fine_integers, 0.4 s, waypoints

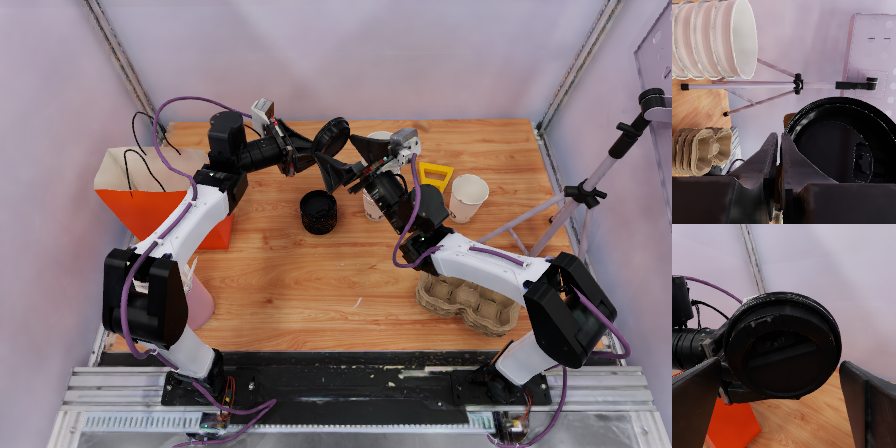R 359 28 355, 71 58 40, 69 -69 -22, 86. L 390 58 313, 46 -88 -12, -1 -14 99, 3. Camera -166 22 945, 52 2 -85, 0 -100 -2
35862,2774,35545,-13683,-3026,-19190,8553,38983,5822,31317,16722,3449,4154,259

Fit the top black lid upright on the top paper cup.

35946,2860,36038,-13568,-2992,-19237,8558,38981,5822,31314,16730,3467,4162,0
